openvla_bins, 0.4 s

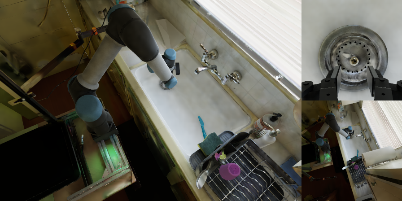R 122 -154 1311, 0 48 88, -1 88 -48, 34. Camera 1121, 0 -48 -87

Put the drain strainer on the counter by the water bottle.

129 140 150 128 128 128 91
